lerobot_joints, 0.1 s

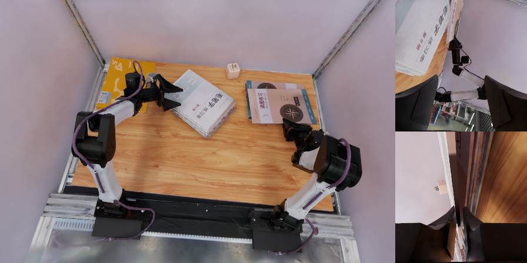R joints -22 115 34 61 -23 82, 432 -376 51, 94 4 -33, -33 -2 -94, 11. L joints -3 115 71 15 58 -76, 451 120 167, 41 -87 -26, 31 -14 94, 69. Camera -42 17 921, 41 1 -91, 7 -100 2
{"right_j1.pos": -22.0, "right_j2.pos": 115.5, "right_j3.pos": 33.8, "right_j4.pos": 60.9, "right_j5.pos": -23.2, "right_j6.pos": 81.8, "right_grip.pos": 13, "left_j1.pos": -2.9, "left_j2.pos": 114.7, "left_j3.pos": 70.5, "left_j4.pos": 15.0, "left_j5.pos": 58.3, "left_j6.pos": -76.3, "left_grip.pos": 82}

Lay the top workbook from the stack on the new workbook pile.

{"right_j1.pos": -21.6, "right_j2.pos": 111.0, "right_j3.pos": 32.6, "right_j4.pos": 58.0, "right_j5.pos": -24.0, "right_j6.pos": 82.2, "right_grip.pos": 0, "left_j1.pos": -4.2, "left_j2.pos": 118.2, "left_j3.pos": 74.5, "left_j4.pos": 18.7, "left_j5.pos": 61.5, "left_j6.pos": -80.8, "left_grip.pos": 86}
